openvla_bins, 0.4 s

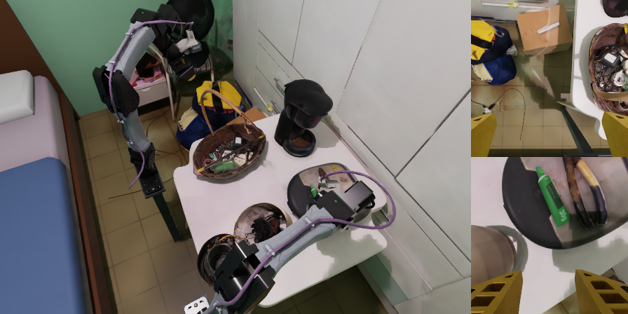R 257 170 832, 13 16 98, 99 5 -14, 43. L -184 -331 1062, 41 37 83, 46 70 -54, 93. Camera 959, 0 -59 -81

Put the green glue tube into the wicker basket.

138 111 159 131 109 95 115 128 128 128 128 128 128 255
